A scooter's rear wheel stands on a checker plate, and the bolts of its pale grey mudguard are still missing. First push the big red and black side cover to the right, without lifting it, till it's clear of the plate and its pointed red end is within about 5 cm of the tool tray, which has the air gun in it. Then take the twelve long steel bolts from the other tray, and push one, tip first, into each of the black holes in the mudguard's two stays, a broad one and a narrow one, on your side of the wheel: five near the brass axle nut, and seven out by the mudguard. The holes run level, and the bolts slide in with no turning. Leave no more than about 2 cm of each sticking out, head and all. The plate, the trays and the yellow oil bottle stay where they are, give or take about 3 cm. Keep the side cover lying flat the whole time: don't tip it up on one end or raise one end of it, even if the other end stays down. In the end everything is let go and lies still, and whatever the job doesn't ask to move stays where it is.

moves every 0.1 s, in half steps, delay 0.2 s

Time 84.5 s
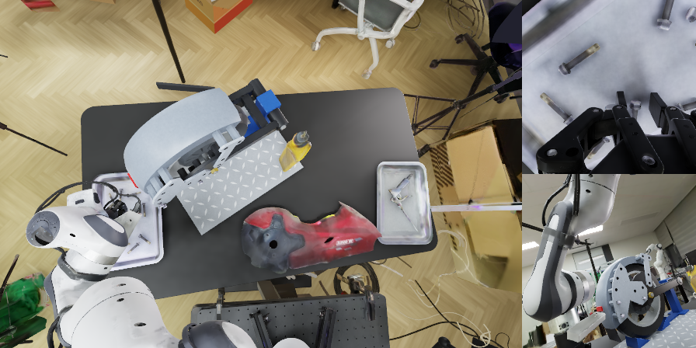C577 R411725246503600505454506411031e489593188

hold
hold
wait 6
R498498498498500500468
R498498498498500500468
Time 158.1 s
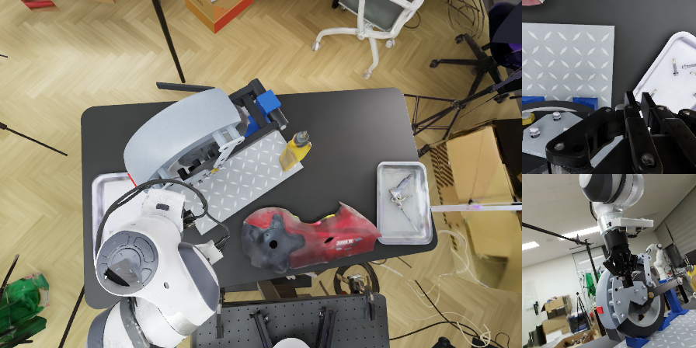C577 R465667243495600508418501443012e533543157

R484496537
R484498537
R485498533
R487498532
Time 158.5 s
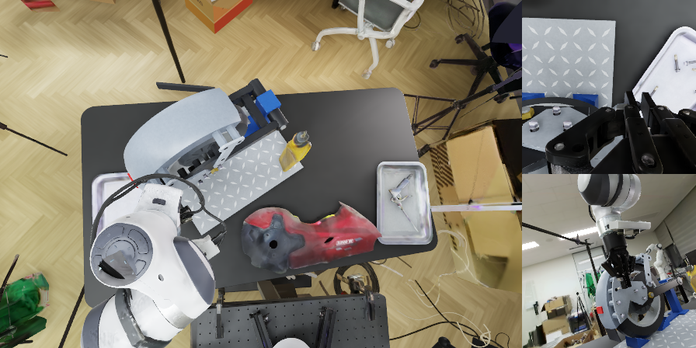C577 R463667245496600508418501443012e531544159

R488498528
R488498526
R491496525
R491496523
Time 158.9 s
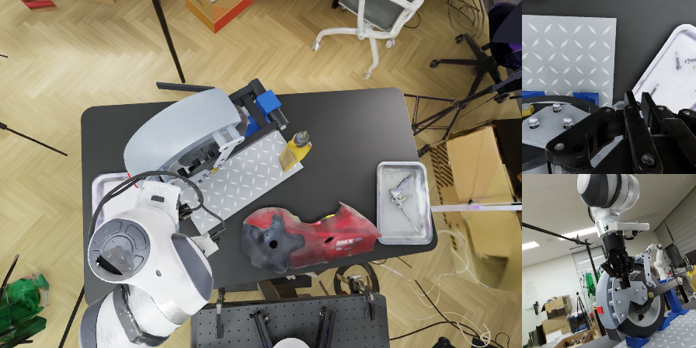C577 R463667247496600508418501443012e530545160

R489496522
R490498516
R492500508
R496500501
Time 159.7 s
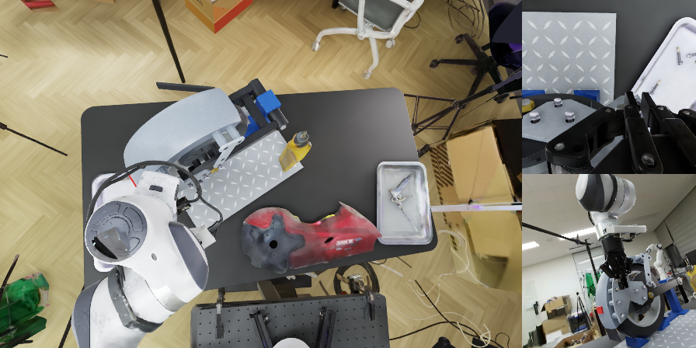C577 R462667250496600506417500445012e528546162

R503498497
R502498498
R503498497
R503498497
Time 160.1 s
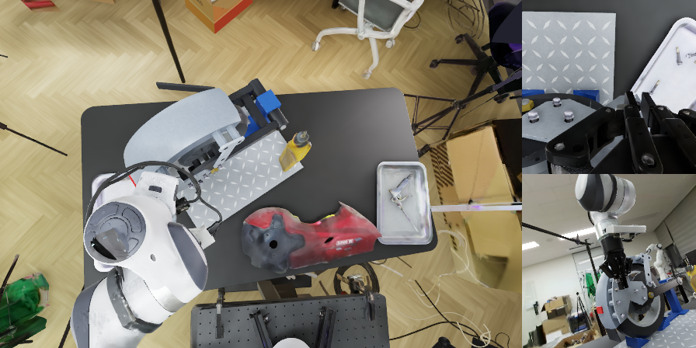C577 R461667250496600506417500444012e528546162

R501498496
R501498496
R501498496
R503498497
R503498497
R503498497
R503498497
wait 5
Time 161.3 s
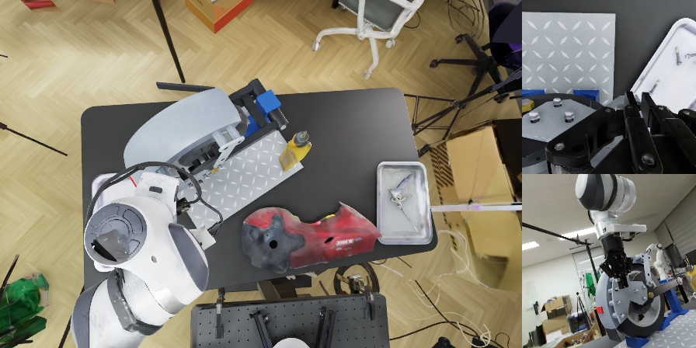C577 R462667249496600506417500444012e528546162

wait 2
R497504503
R497504505
R497504505
R497504505
R497504505
R497504505
R497504505
R497504505
R497504505
R497504505
R497504505
R497504505
R497502505
R497500505
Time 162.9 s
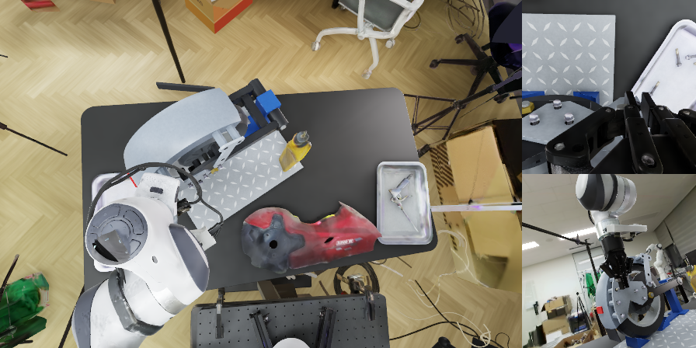C577 R462667249496600506417500444012e528546162

R497498505
R497498503
hold
hold
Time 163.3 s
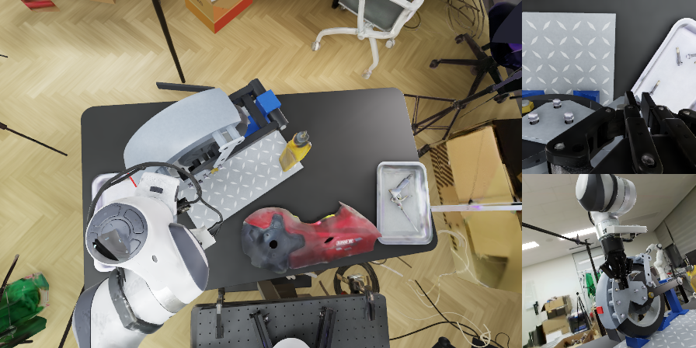C577 R462667250496600507417500444012e528546162

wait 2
R500498502
R497496503
R494496507
R494496509
R491498512
R491498514
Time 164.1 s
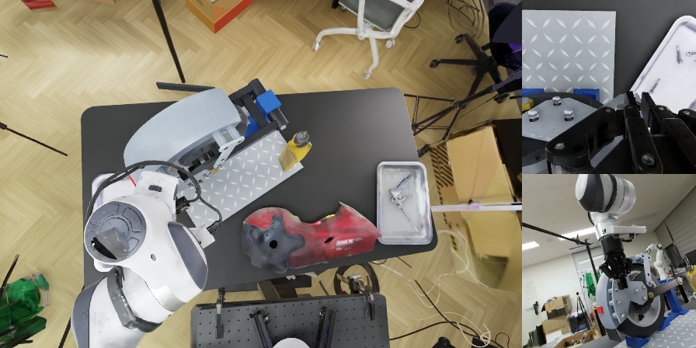C577 R461667250496600507417500445012e528546163

R494498511
R493498513
R493498513
R493500515
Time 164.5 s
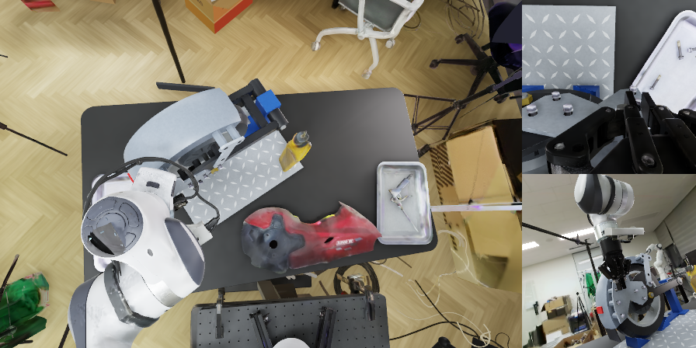C577 R460667252495600507417500445012e526547164

R494500511
R494500511
R495500511
R495498513
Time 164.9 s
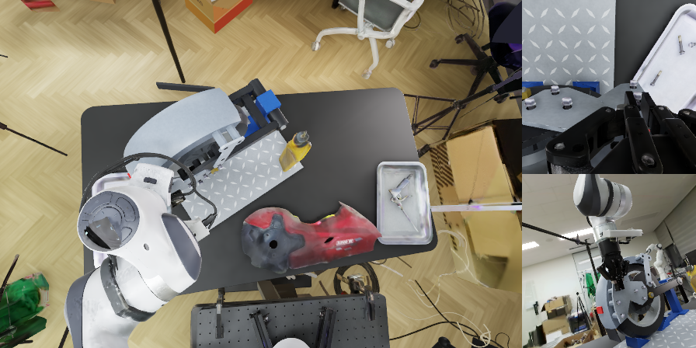C577 R458667254495600508416500445012e525547165

R498498510
R499498506497498497490
R499498504495496497490
R502498500495496497490
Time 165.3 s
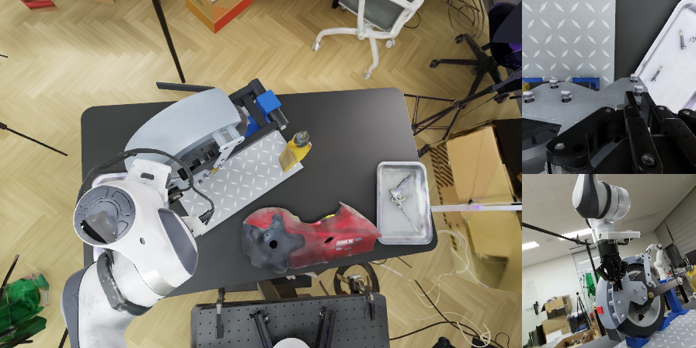C577 R457667257495600508416500445012e524548166

R504498501497496497490
R504498499
R504498499
R504498499
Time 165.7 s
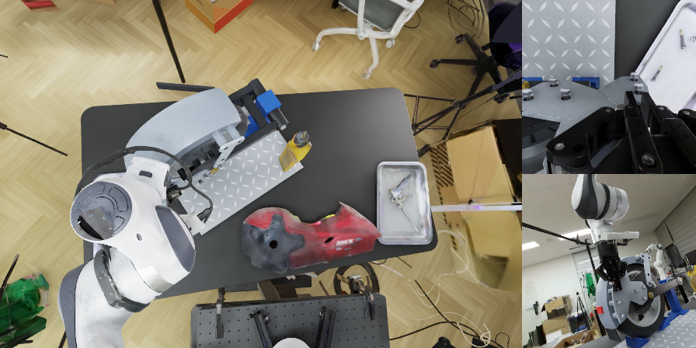C577 R456667257495600508416500445012e523549167

R504498499
R504498499
R504498499
hold
hold
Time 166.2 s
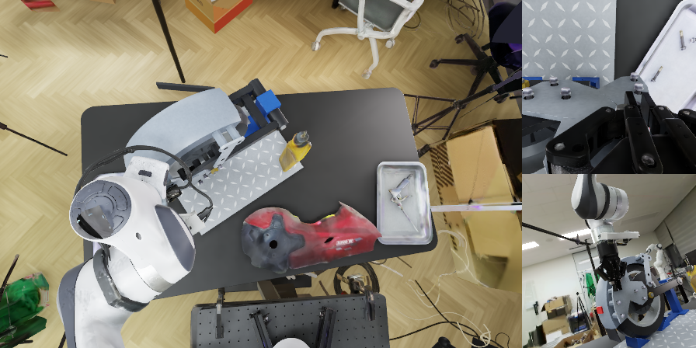C577 R456667257496600507417500444012e523549167

hold
hold
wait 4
R500500498500502500514
R500500498500502500513
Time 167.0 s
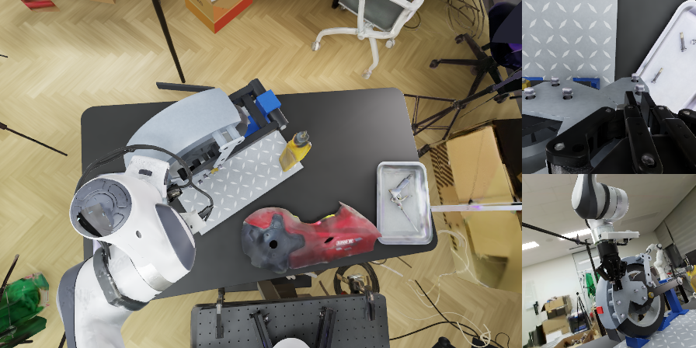C577 R457667257496600507417500444012e523549167

R501500496500502500513
R504500493500502500506
R516502473
R529502451
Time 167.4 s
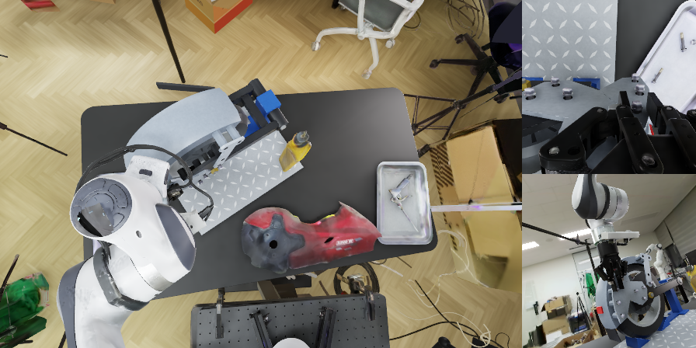C577 R457667257496600507417500444025e523549167

R528506426500498500500
R524506409502496500500
R499506420503480503500
R477508436503466503500
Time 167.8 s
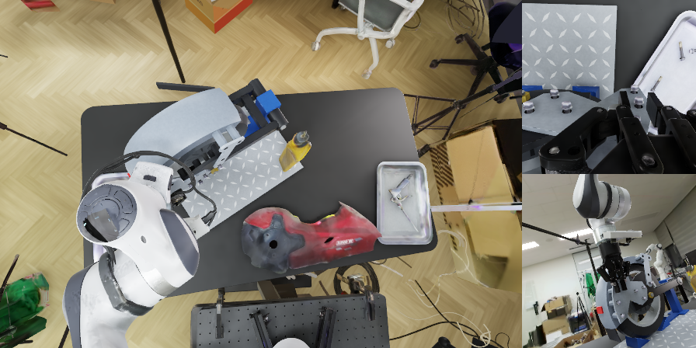C577 R459669252497600504418500443025e524548166

R464510457506454501500
R459514473506450501500
R459518483503448503500
R455522488503446503500
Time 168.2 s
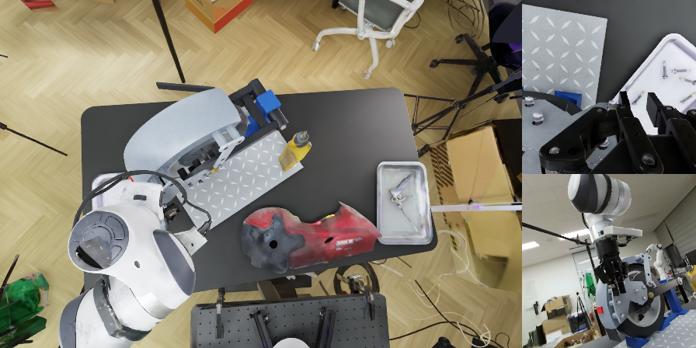C577 R456670243497600503428500431025e526547163

R452524494503446503500
R445524498503446503500
R443526500503446503500
R443526500502446502500
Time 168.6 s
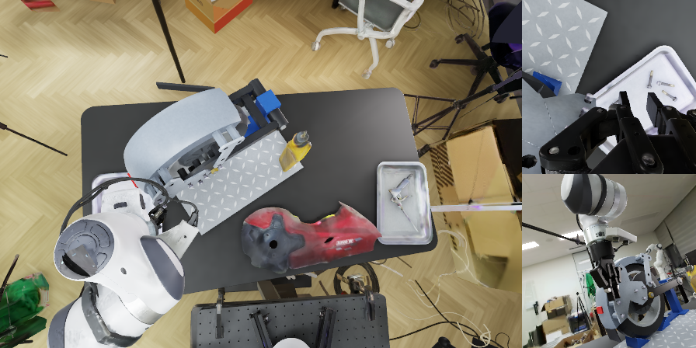C577 R451673240496600502449500414025e523548164

R443526500502446500500
R445526500502446500500
R447526501502446500500
R449526501502446500500
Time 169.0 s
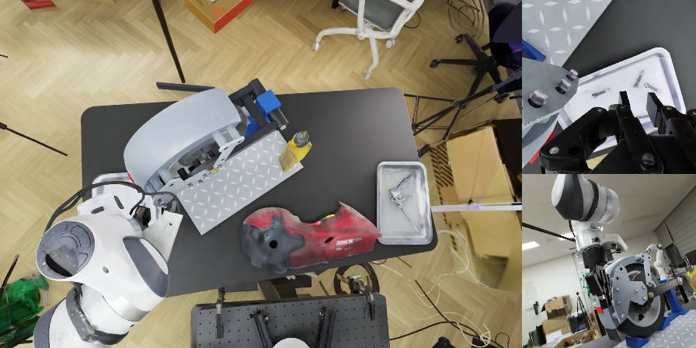C577 R445675238496600501471500404025e520550166

R451526502502444498500
R453528502502444498500
R454528504502444498500
R456528505503444497500
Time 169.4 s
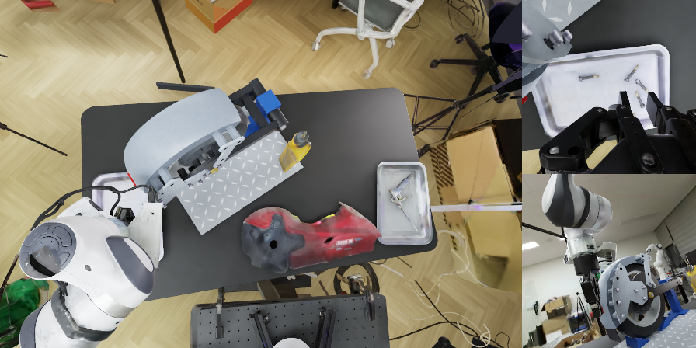C577 R437679236496600500502500400025e515553169

R456528505503444497500
R456528505503444497500
R456530505503444497523
R456532507503444497523
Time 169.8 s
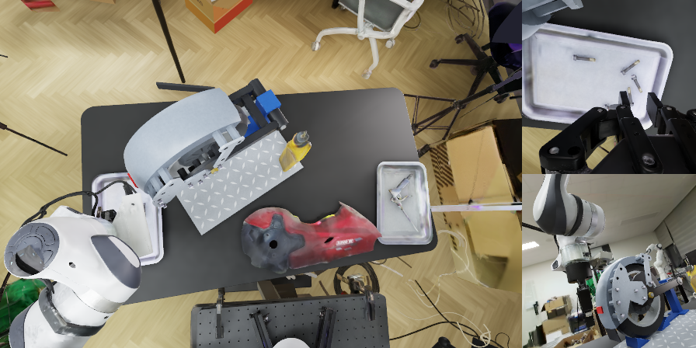C577 R431683235496600498529500404025e511557172

R456532507503444497522
R456532507505444497513
R456534507505444497500
R454534506504444499500
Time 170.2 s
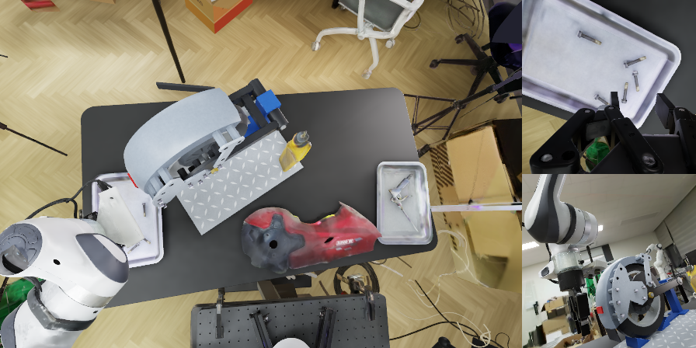C577 R426687235498600498551499414044e508560175

R454534506502444498500
R456536507502444498500
R456536507504444499500
R456538507504444499500
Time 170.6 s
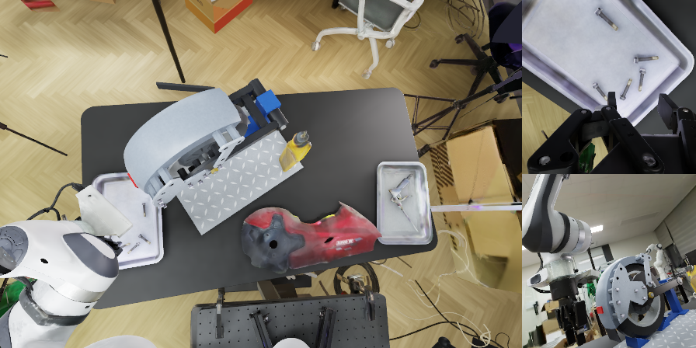C577 R420691234499600498573500432049e504565178

R456538507504444499500
R456538507504442499500
R454542506504444499500
R454542506504448499500
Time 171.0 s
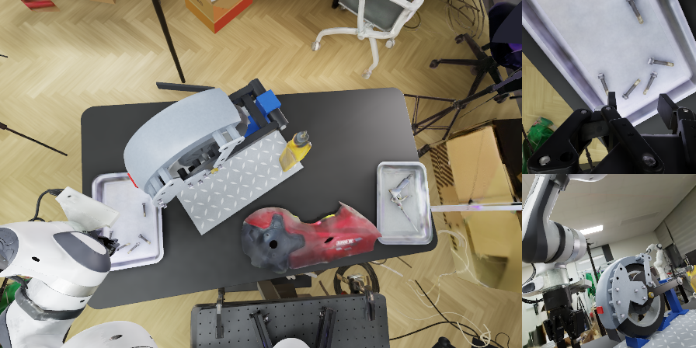C577 R414696234499600499589500454049e501570181

R460536506504460499500
R468534505502472498500
R474532507502482498500
R478528506502488498500
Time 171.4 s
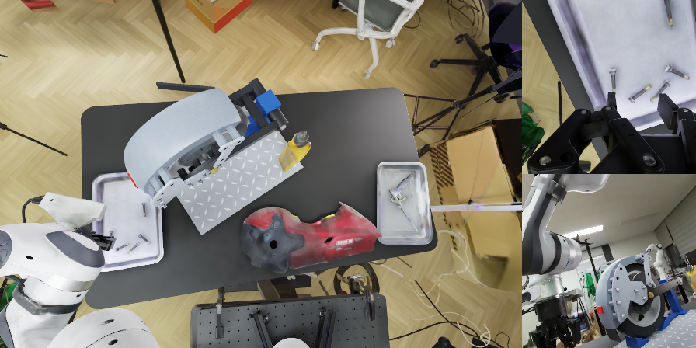C577 R409702234500600500598500479049e497576184

R481526504504492499500
R481524502504492499500
R481524502504492499500
R479522502504492501500
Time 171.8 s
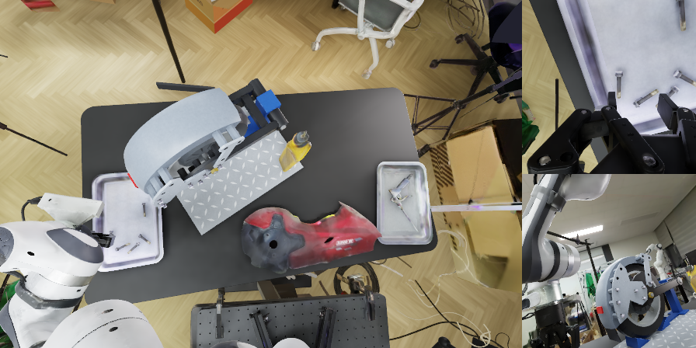C577 R407705235500600499599500483049e495580186

R482520500504494501500
R484516501504494501500
R485512501504494499500
R486508499504494499500
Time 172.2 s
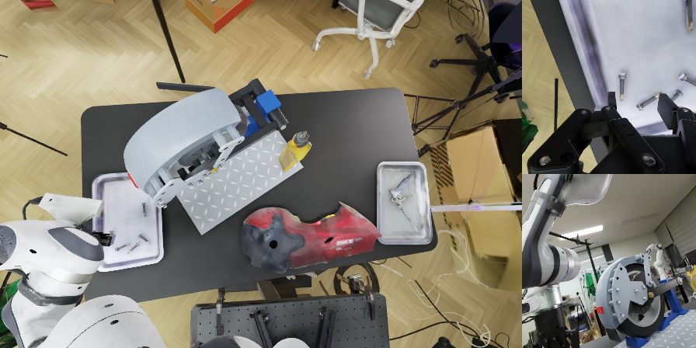C577 R406708235500600499599500484049e494582187

R488506499504496499500
R488504497504496499500
R490504498504496499500
R492504498
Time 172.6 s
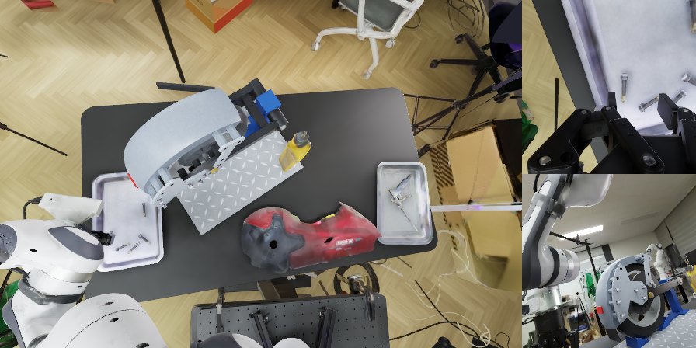C577 R405708235500600499599500485049e494583187

R496504499
R500504502
R501502504
R501500506
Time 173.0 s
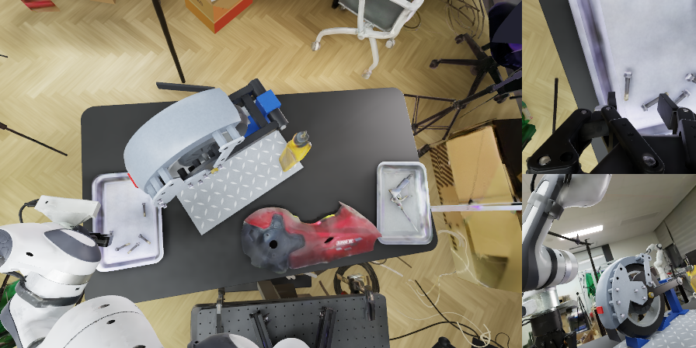C577 R404709234500600500599500487049e493584186

R501500504
hold
hold
hold
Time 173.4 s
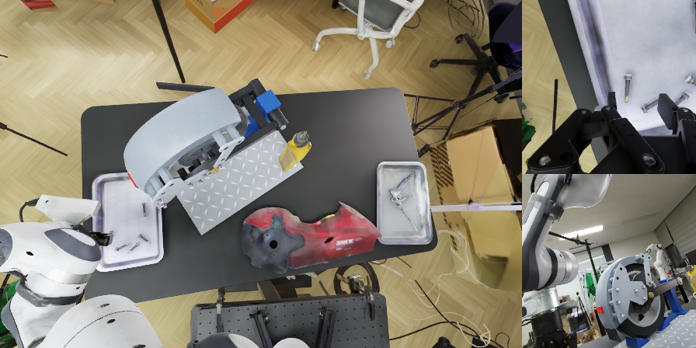C577 R404709235500600500599500487049e493584186

hold
hold
hold
hold
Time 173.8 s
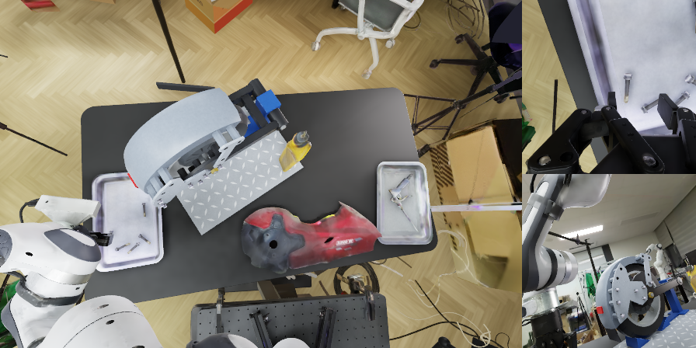C577 R404709235501600501599500487049e493584186

hold
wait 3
R501518506500498502479
R501536515500498502479
R500554518500498502481
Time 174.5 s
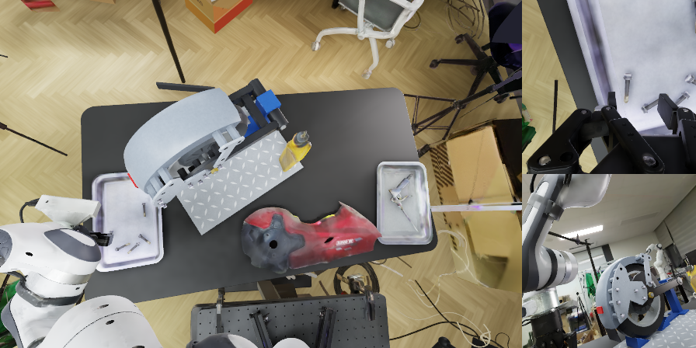C577 R404709235501600501599499486048e493584186

R498562520500498502491
R496558518
R493548515
R491538512
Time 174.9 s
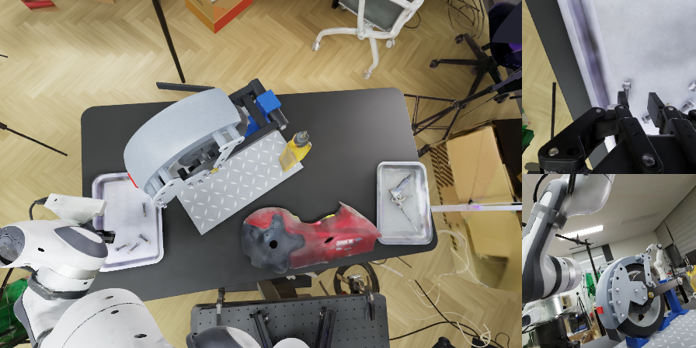C577 R405716236501600501599499486028e492588188

R490528510
R492524510
R492516508
R492518508
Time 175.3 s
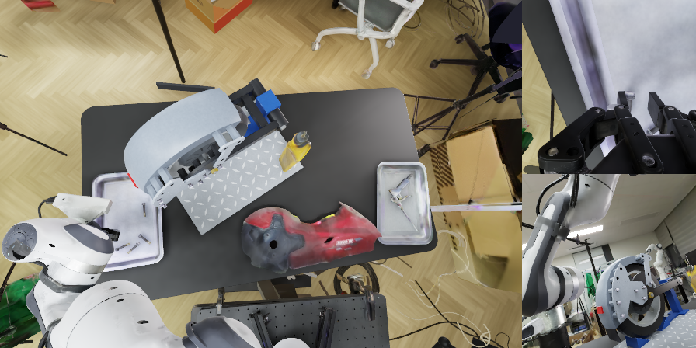C577 R405721237501600500599499486028e491592189

R492518507
R494516507
R494514507
R494514507
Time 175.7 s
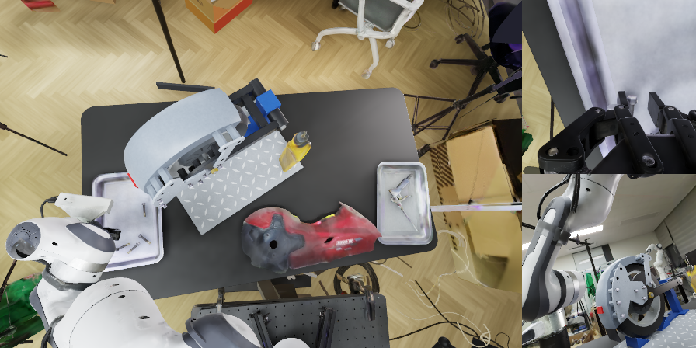C577 R405724238501600500599499486028e490594189

R495510505
R493506505
R493504505
R493502505
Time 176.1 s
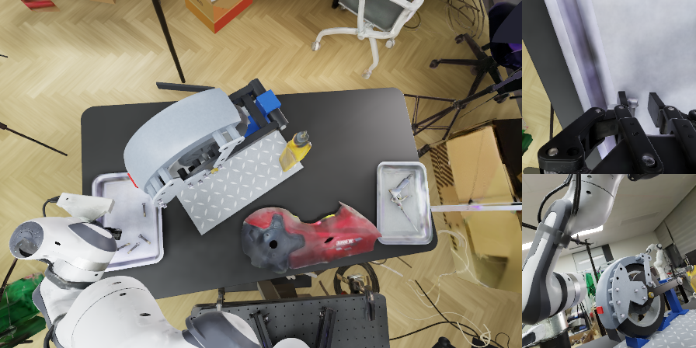C577 R405725238501600500599499486028e490595190

R495502505
R495504505
R495504503
R497504503
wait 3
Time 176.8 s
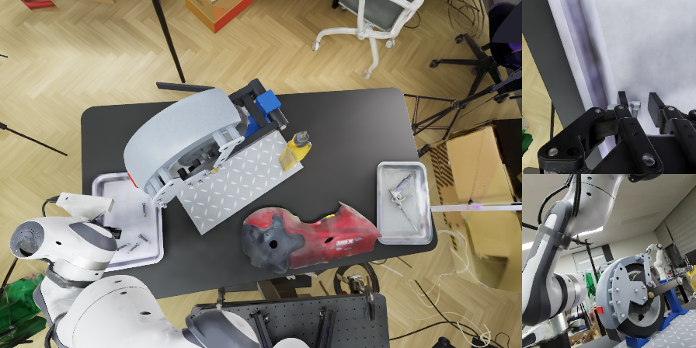C577 R405726238500600501599500487028e490596190

hold
hold
hold
R500498498500500500471
R500498498500500500471
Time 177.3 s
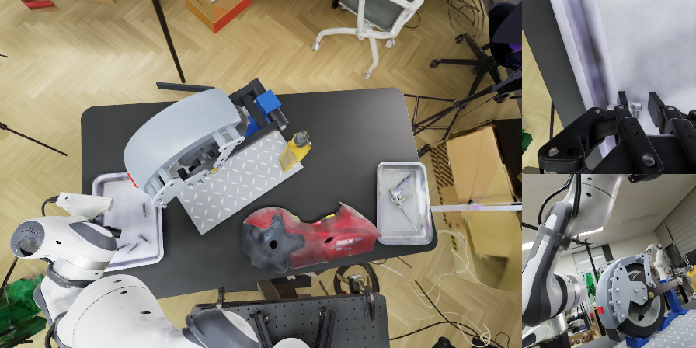C577 R404726238500600501599500487028e490596190

R500498498500500500473
R500498498500500500483
R500498498500500500487
R502498498500500500487
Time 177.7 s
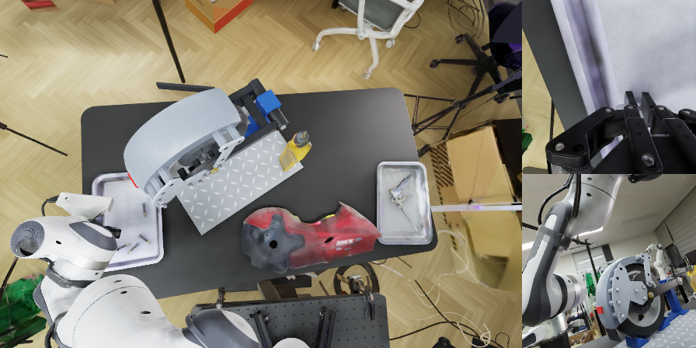C577 R404726238500600501599500487013e490596190

R502498498500500500487
hold
hold
hold
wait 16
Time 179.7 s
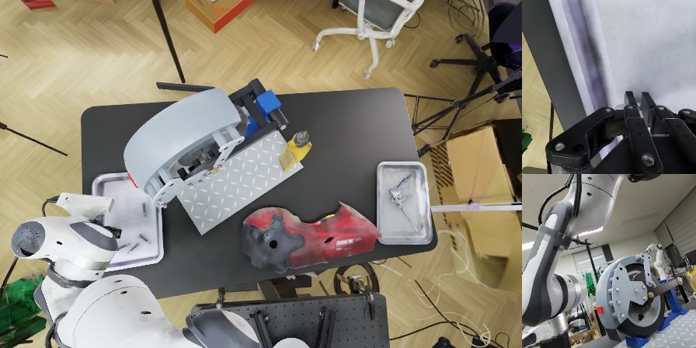C577 R405726238500600501599500487012e490595190

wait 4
R500472498
R502444498
R512420492500510500490
R524406483498516498490
R544410469497532497490
